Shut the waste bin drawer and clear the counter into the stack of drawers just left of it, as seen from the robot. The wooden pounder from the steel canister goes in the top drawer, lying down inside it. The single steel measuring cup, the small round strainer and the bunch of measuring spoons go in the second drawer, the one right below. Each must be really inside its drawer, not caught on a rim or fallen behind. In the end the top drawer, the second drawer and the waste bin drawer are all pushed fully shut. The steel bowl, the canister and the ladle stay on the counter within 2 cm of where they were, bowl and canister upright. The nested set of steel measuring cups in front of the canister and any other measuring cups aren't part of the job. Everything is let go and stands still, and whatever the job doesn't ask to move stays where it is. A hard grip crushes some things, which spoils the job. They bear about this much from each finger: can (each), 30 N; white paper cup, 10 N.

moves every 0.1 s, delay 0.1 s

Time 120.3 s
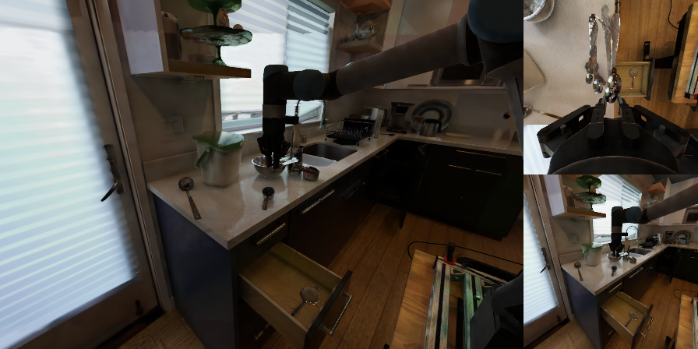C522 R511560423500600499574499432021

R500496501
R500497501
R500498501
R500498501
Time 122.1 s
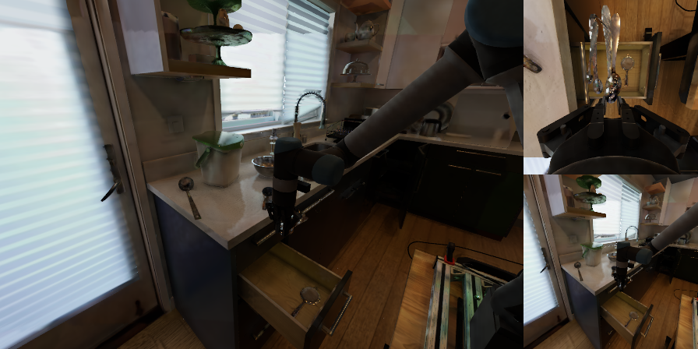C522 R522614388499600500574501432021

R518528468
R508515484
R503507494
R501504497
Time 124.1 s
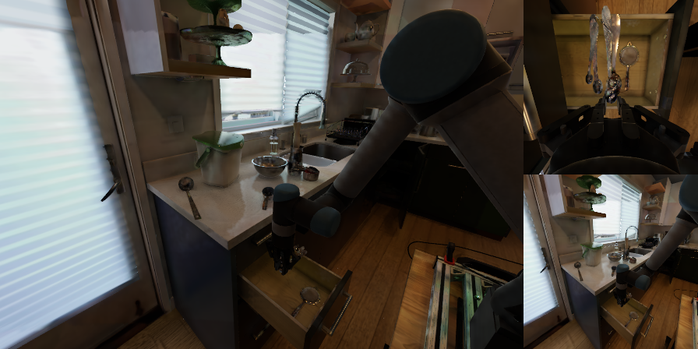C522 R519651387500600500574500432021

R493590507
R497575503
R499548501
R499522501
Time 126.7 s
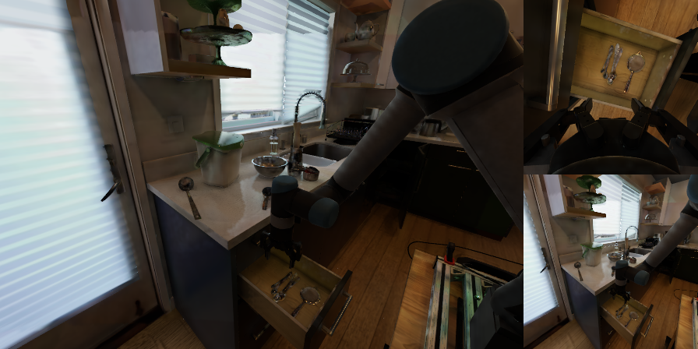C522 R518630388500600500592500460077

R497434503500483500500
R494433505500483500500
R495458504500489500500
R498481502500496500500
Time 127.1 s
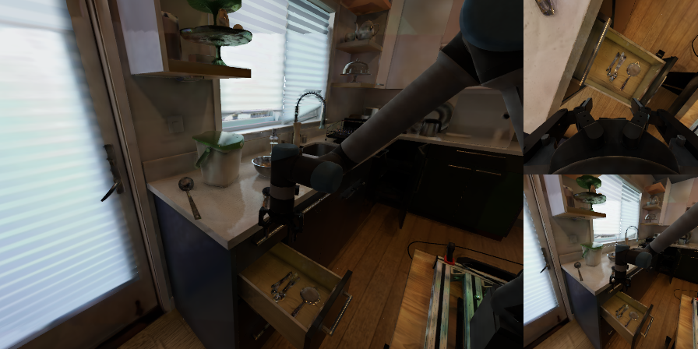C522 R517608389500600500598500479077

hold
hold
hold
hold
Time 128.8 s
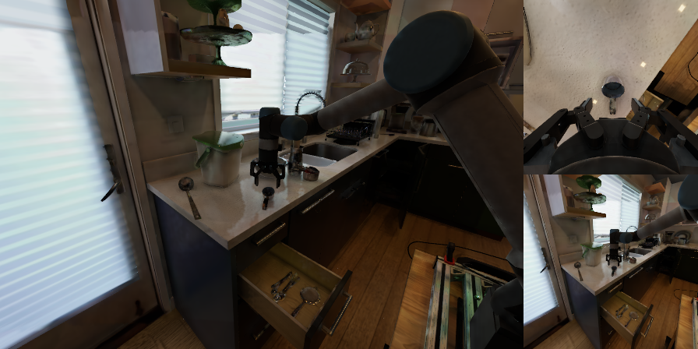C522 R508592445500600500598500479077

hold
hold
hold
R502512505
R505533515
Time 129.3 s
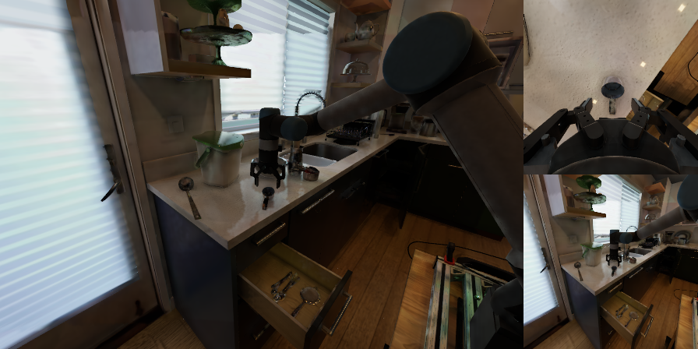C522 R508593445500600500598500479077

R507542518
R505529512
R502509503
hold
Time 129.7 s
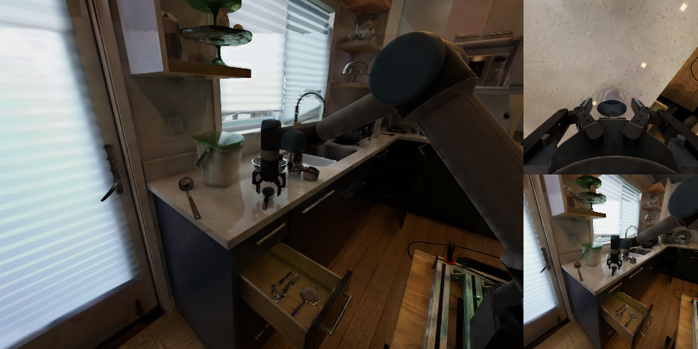C522 R510603450500600500598500479077

hold
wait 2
R500500500500500500460
R500500500500500500460
R500500500500500500460
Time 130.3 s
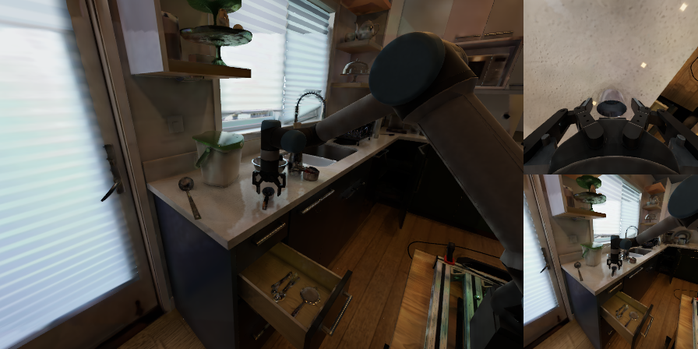C522 R510603450500600500598500479061

R500500500500500500460
R500500500500500500460
R500500500500500500460
R500500500500500500460
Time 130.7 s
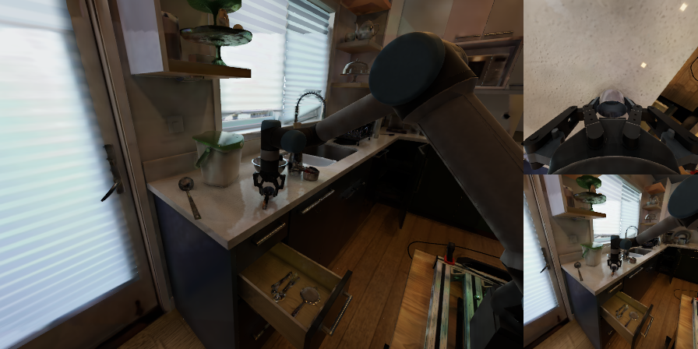C522 R510603450500600500598500479048

R500500500500500500460
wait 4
R501479497
R502458495
R506446485500509500490
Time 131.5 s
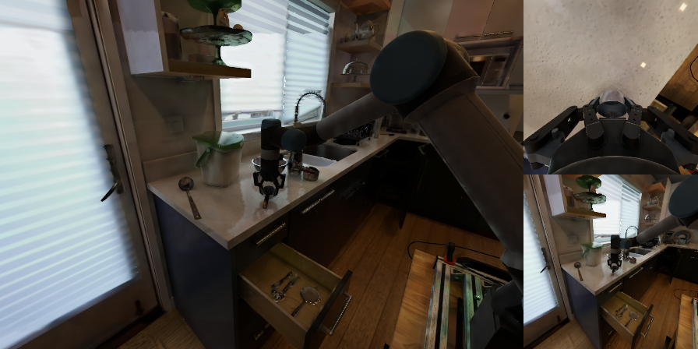C522 R511598449500600499598500479048

R509449476501517500490
R507468480501515500490
R502485491501506500490
R498498500
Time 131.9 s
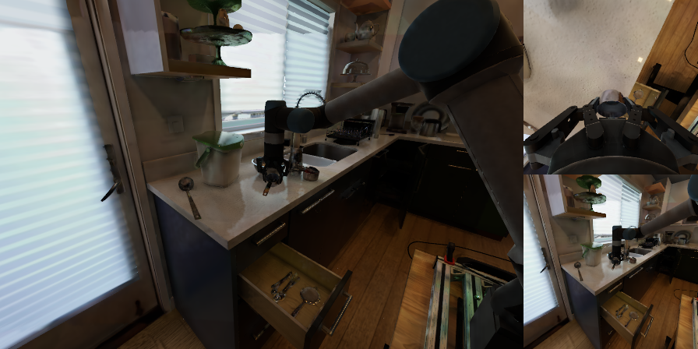C522 R513585443500600500594500465048

R499498500
R499498499
R499499499
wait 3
R500501497
R503507487500503500490
R507516473500507500490
R513525459500510500490
R518530448500512500490
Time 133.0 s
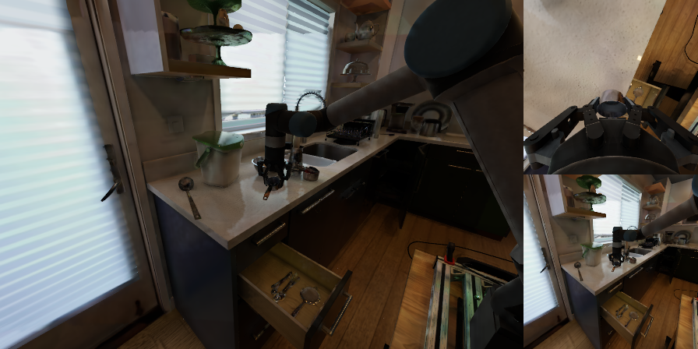C522 R515590435501600500591500458048

R523533439500514500490
R527533434500515500490
R530532432500515500490
R530528436500513501490
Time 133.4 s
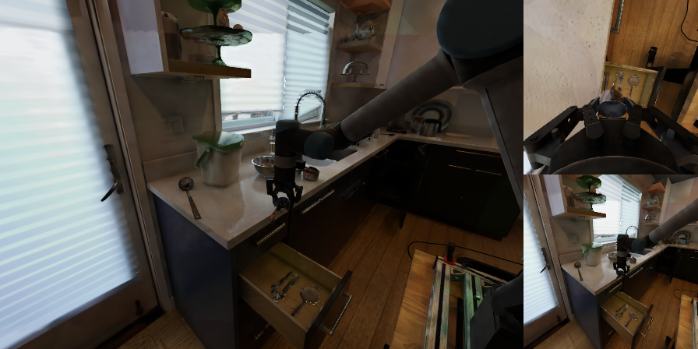C522 R525602412501600500582499443048

R529523443500512501490
R524517455500509500490
R516510471500506500490
R507505486
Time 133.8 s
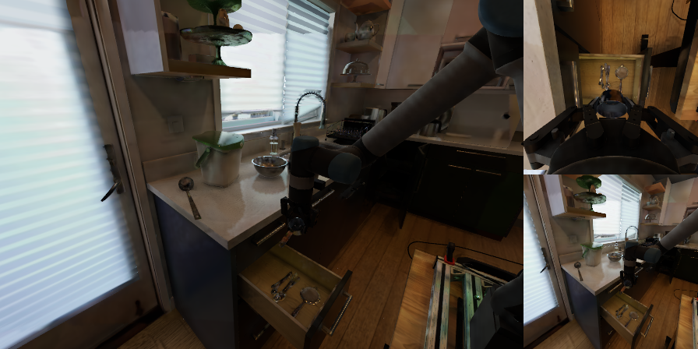C522 R534609395500600500574500433048

R502501496
hold
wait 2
R499507501
R495527506
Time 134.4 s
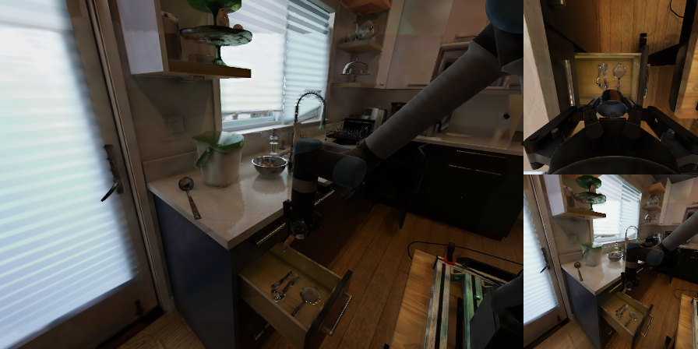C522 R535610394500600500574500433048

R490557511
R489585513
R491604510
R497614503
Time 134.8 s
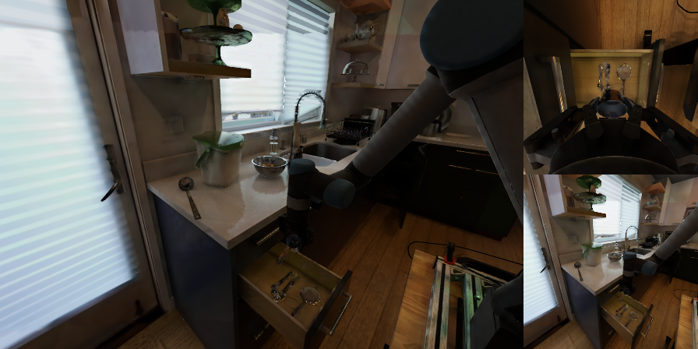C522 R531635398500600500574500433048

R504614496
R510604489
R512584486
R509555489
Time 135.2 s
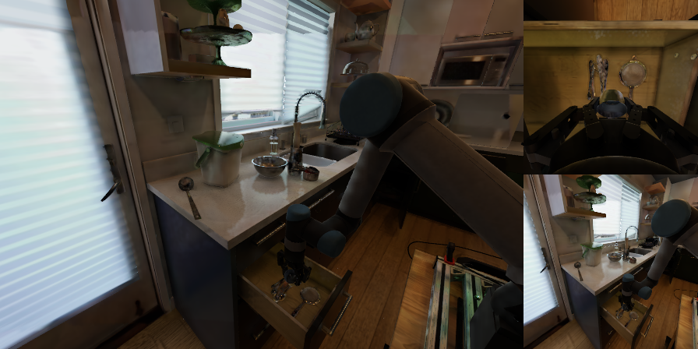C522 R533673395500600500574500433048

R505526494
R501508499
hold
hold
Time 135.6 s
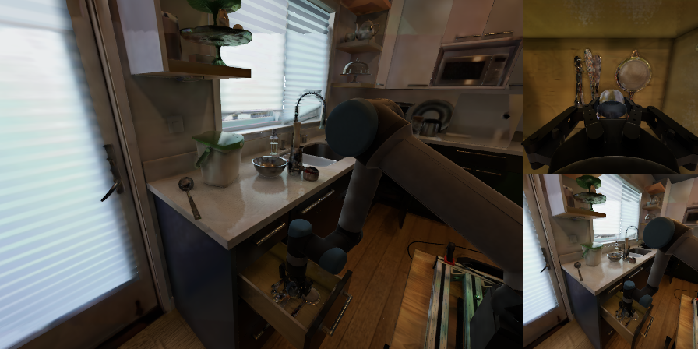C522 R535679394500600500574500433048

R501502499
R501502499
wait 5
R500500500500500500516
R500499500500500500516
R500499500500500500516
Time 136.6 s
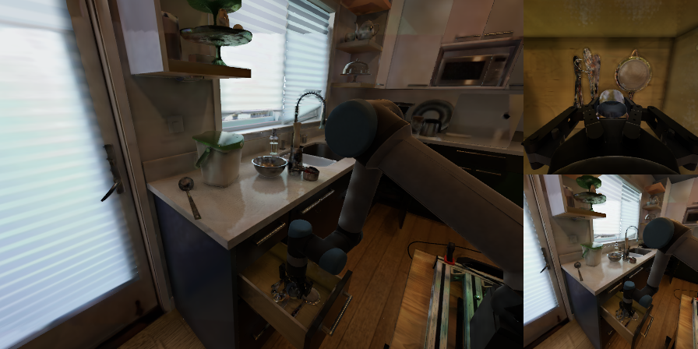C522 R535679394500600500574500433052

R500499500500500500512
R500477500
R501455499
R503438498500492500500
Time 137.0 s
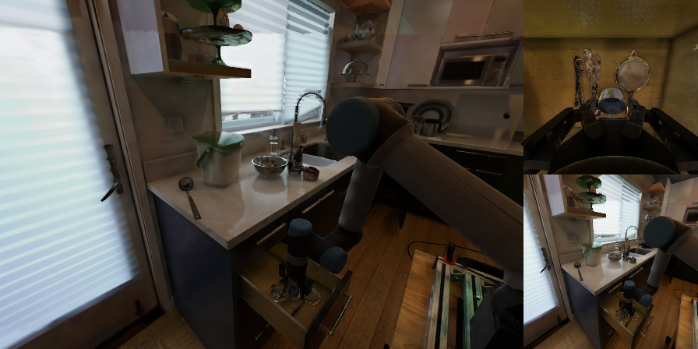C522 R535673393500600500574500433064

R504438497500483500500
R507438495499477500500
R508438493499477500500
R512439490499477500500
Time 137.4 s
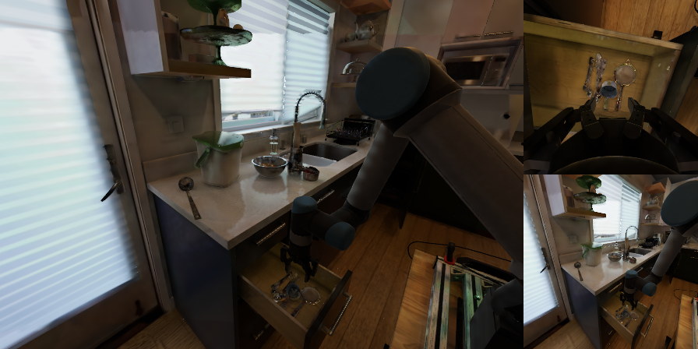C522 R537651392500600499588499452064

R514441488500477500500
R519443485499477500500
R521445482499477500500
R525448478499477500500
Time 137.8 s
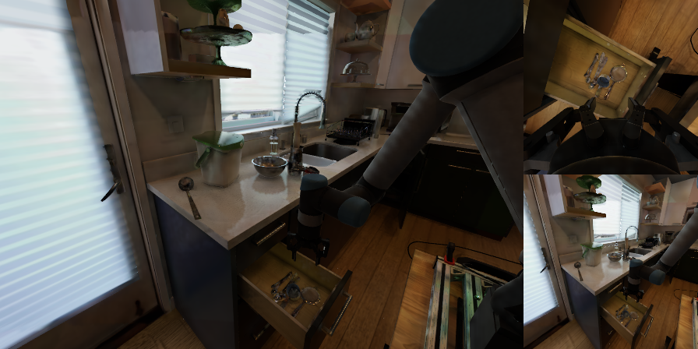C522 R543630387501600498598499480064

R528451476500477500500
R532456473500477500500
R535459470499477500500
R524476480499485500500
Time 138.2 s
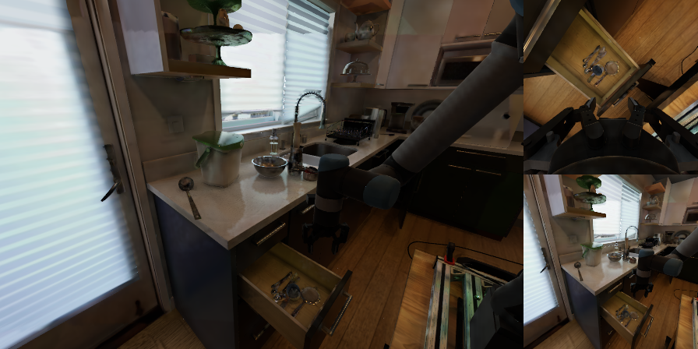C522 R554614377502600497600499509064

R511489491500494500500
hold
hold
hold
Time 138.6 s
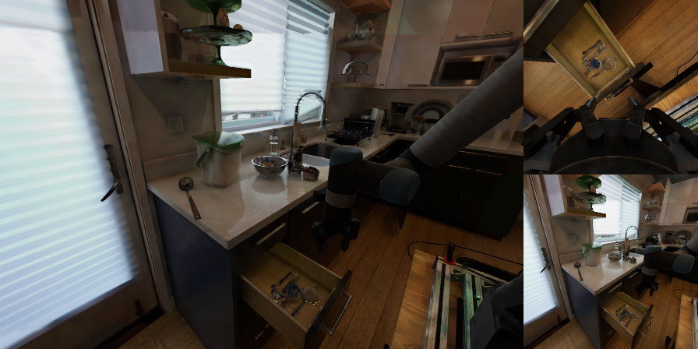C522 R556611375502600497599499514064

hold
R501503500500499500500
R502512500500496500500
R503526500500492500500
R506540498499488500500
R509551496499484500500
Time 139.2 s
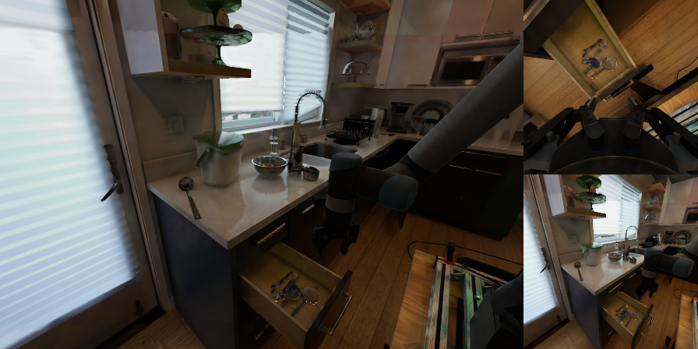C522 R557619375502600497597499522064

R513557492499482500500
R516560487499480500500
R520560483499479499500
R523557479499478499500
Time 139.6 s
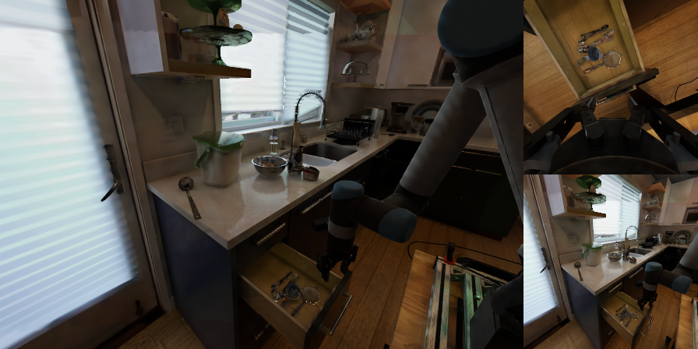C522 R562639371502600497589499545064

R524552477499479499500
R524545475499481500500
R523537476499483500500
R521529478499485500500
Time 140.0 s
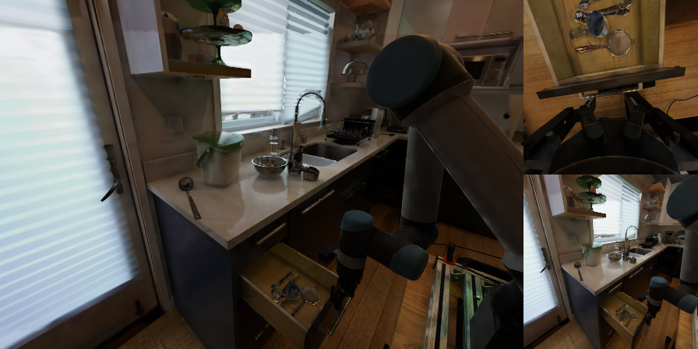C522 R571656363503600497575500566064

R516521482499488500500
R510512488499493500500
R505505494
R502502498
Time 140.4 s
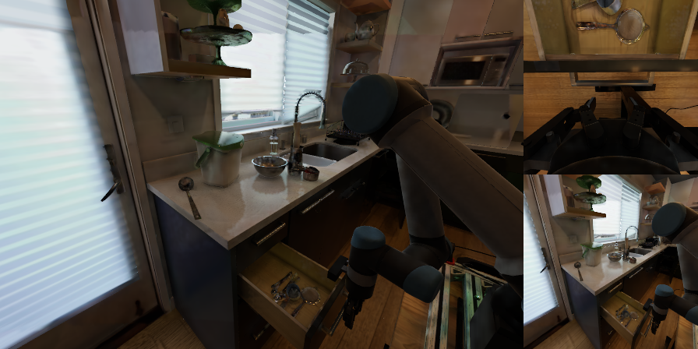C522 R575661358503600497567500574064

hold
hold
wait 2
R498506502
R496511504
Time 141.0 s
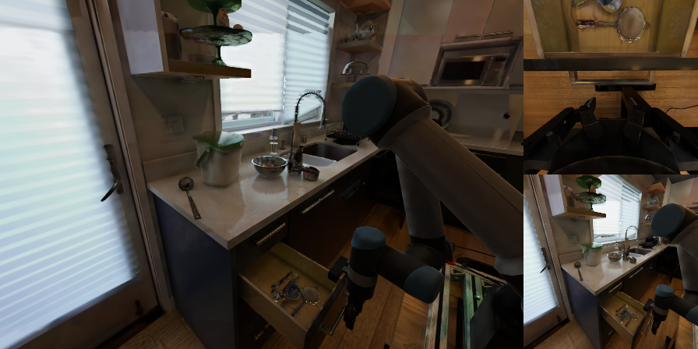C522 R575662358504600496567500574064

R494514506
R495510504
R496510503
R497512502
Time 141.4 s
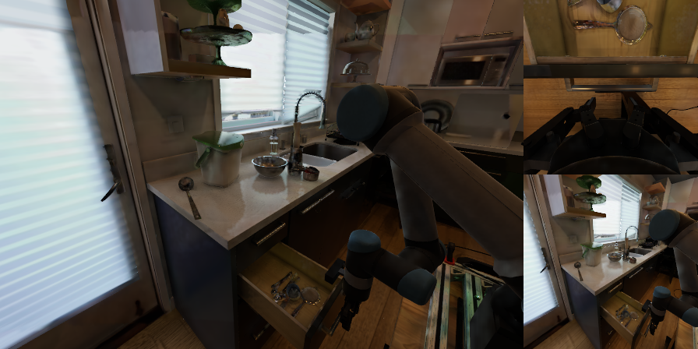C522 R574666360504600496567500574064

R496510502
R496505503
R496501503
R496500504
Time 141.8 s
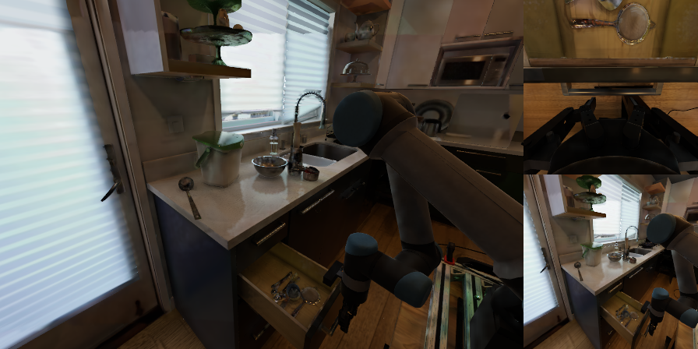C522 R573669361504600496567500574064

R495500504
R495499504
R494499505
R493499506
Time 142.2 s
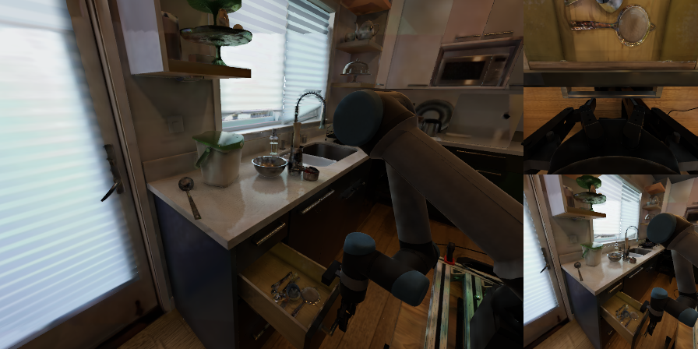C522 R572669361504600496567500574064

R491499507
R490499509
R487499511502500501500
R485499513503500502500
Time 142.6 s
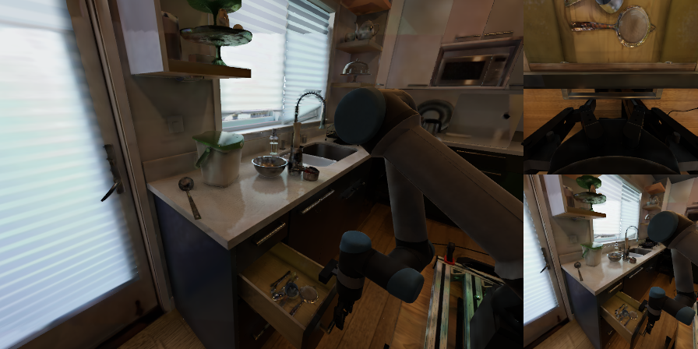C522 R570669364504600496567500574064

R484499514504500503500
R484499515504500504500
R484499515504500504500
R485500514503500504500
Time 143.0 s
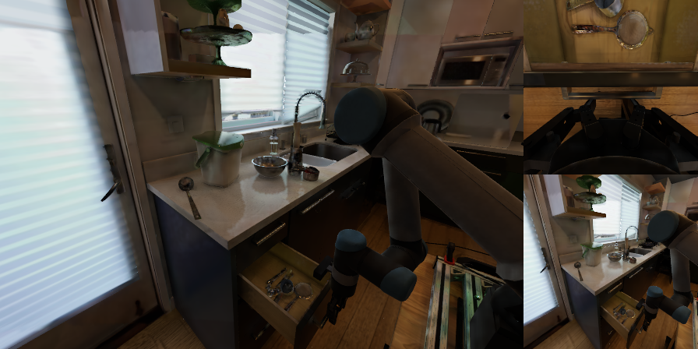C522 R565669368500600500567500574064

R485500513503500504500
R485500513503500504500
R485500513504500504500
R485501513504500503500
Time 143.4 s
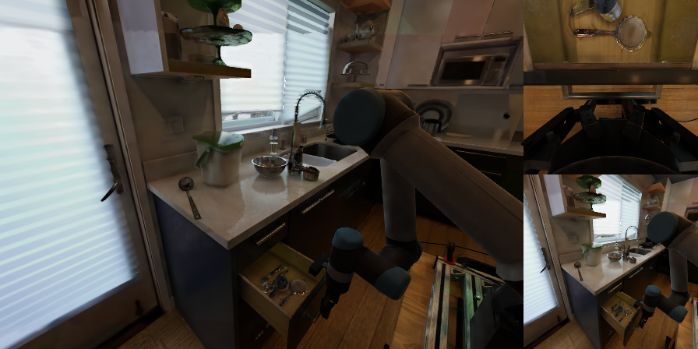C522 R560669372496600503567500574064

R485501513504500503500
R485500513503500503500
R486500513503500504500
R486500513503500504500
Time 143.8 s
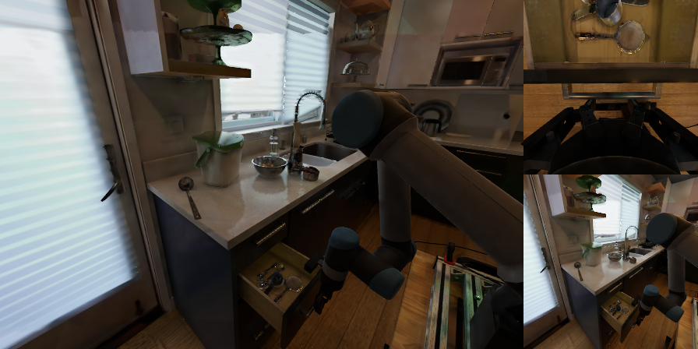C522 R556670376492599507567500574064

R485501513504500504500
R486500513504500503500
R486501513504500503500
R486500513503500503500
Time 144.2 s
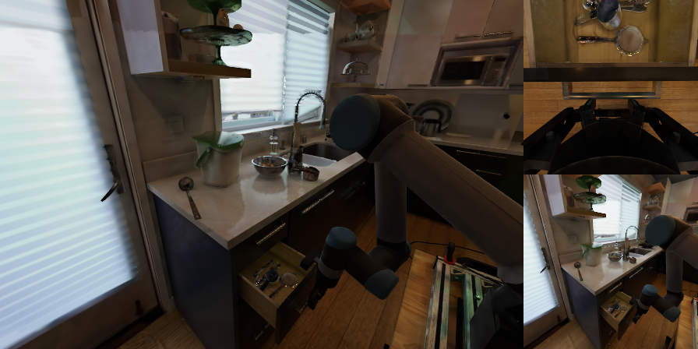C522 R551670380488599511567500574064

R485501513503500504500
R485500513503500504500
R485500513503500504500
R485500513503500503500
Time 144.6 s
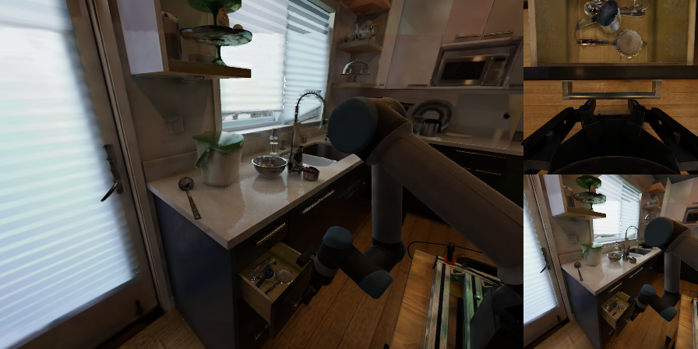C522 R547670384484598514567500574064

R485500513504500503500
R486500513504500504500
R486500513504500504500
R486500512503500504500
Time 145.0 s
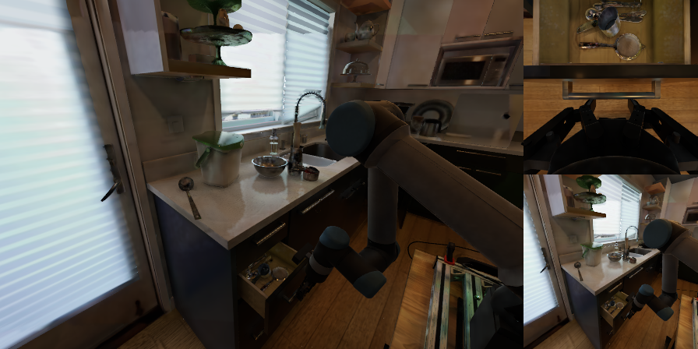C522 R542670388480596518567500574064

R485500513503500503500
R485500513503500503500
R485500513503500503500
R486500512503500504500
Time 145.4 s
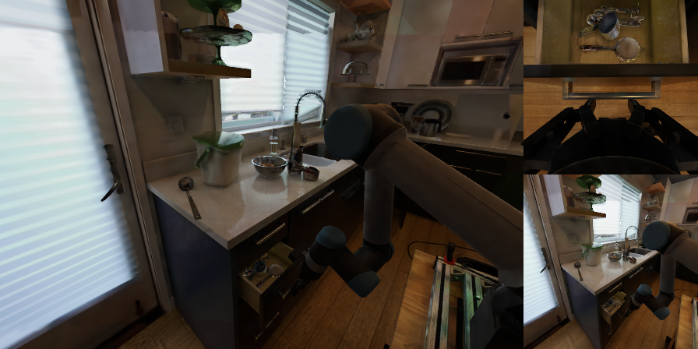C522 R538671393477595521567500574064

R486500512503500504500
R486500512504500504500
R485500513504500503500
R485500513503500503500
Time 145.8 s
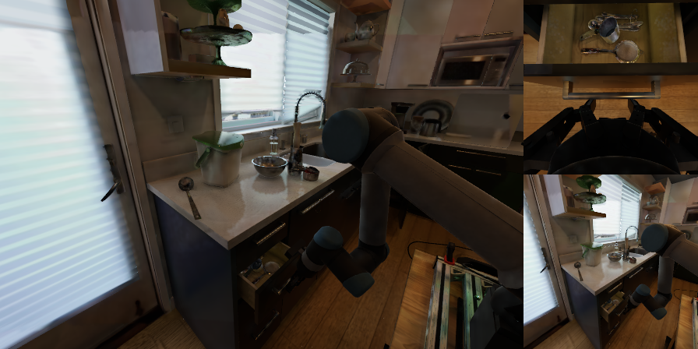C522 R533671397473593525567500574064

R485500513503500503500
R486500512503500504500
R486500512504500504500
R486500512503500504500
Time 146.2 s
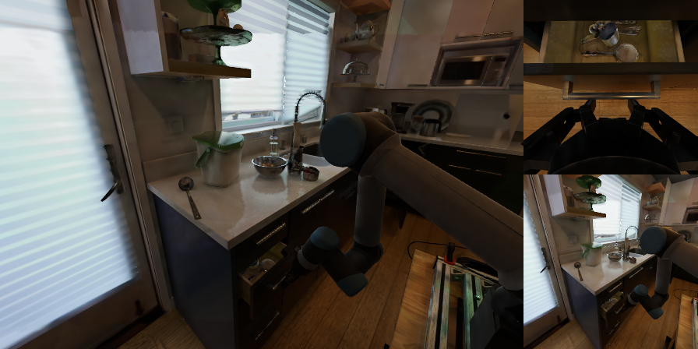C522 R529671401469591528567500574064

R486500512503500503500
R486500512503500503500
R486500512503500503500
R485500513503500504500
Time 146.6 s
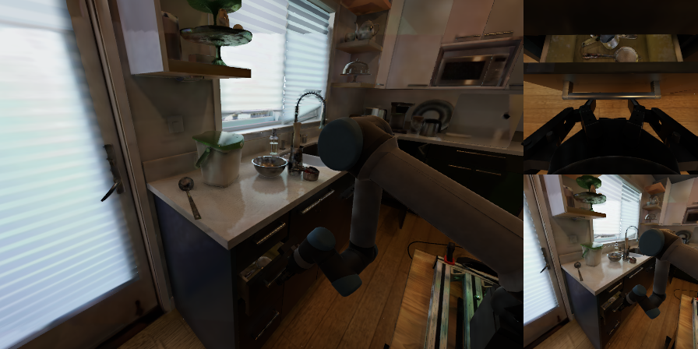C522 R524671405466589531567500574064

R485499512503500504500
R485499512503500504500
R486499512503500503500
R485499513504500503500
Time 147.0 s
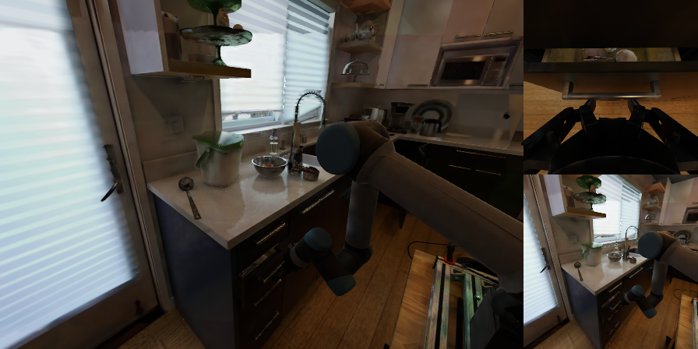C522 R520671409462586534567500574064

R485499512504500503500
R487500511502500503500
R488500509
R491499507
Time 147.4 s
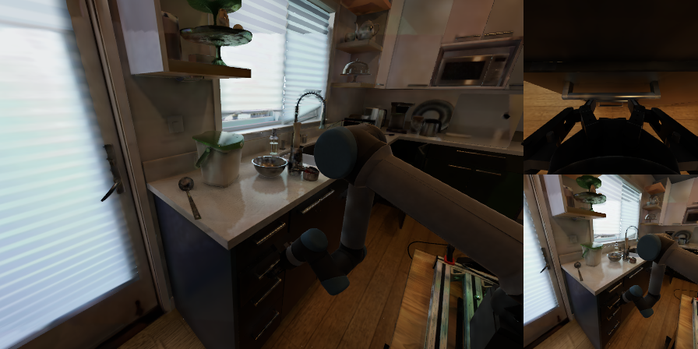C522 R516671413460584536567500574064

R492499506
R494499504
R494499504
R495499503
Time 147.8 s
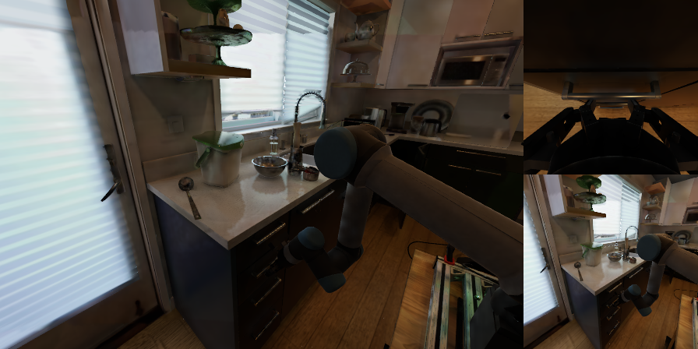C522 R514672414460584536567501574064

R494499504
R500493497
R507487491
R510480486498506505500
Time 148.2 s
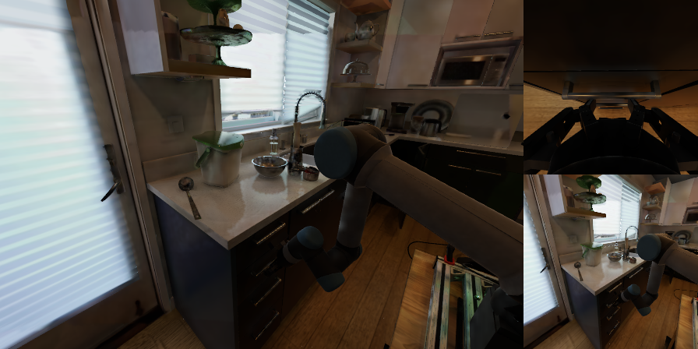C522 R515670413460584536567501574064

R509479487495512509500
R507478487492517513500
R506477488492517513500
R505476488492517513500
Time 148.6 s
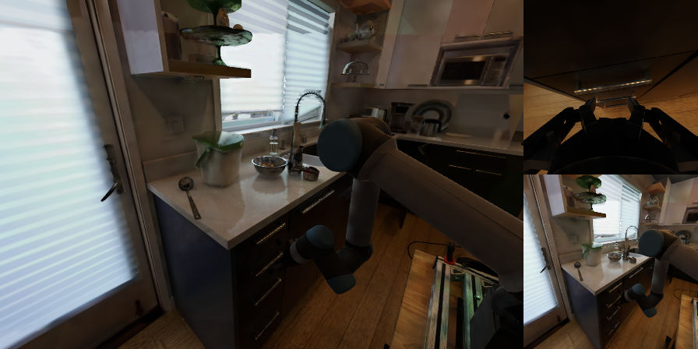C522 R518663408456582536578516561064

R504476488492517513500
R503476488491517513500
R502475488491517513500
R501474489492517513500
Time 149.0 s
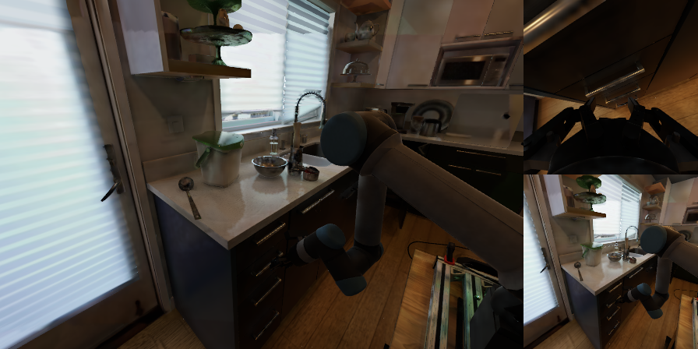C522 R520656403451579537585534540064

R500473490492517513500
R498473491492517513500
R497473491492517513500
R496473491492517513500
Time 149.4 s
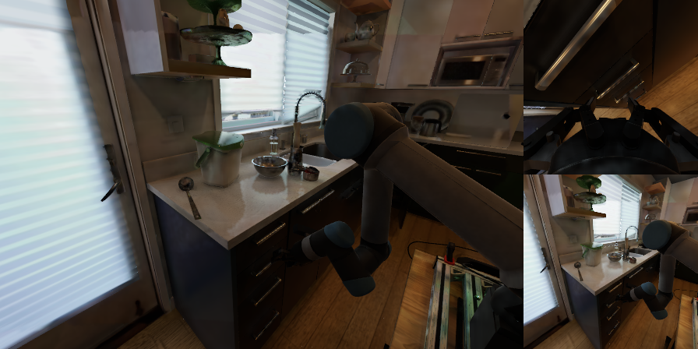C522 R520647400447575540585551517064

R495473492492517513500
R493473494491516513500
R491473495492516513500
R490473498492516513500
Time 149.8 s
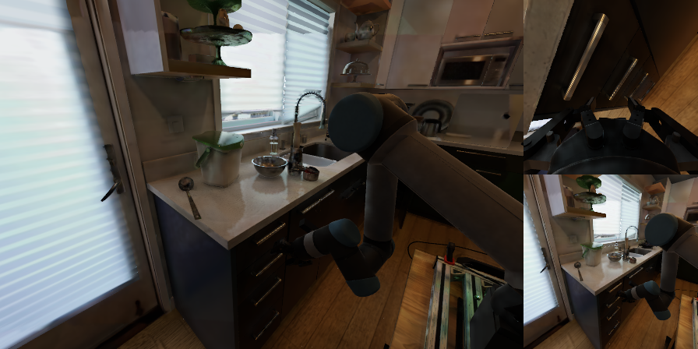C522 R519638397444571543576564493064

R489473499492517513500
R487474503492517513500
R486475504492517513500
R485477508492517513500
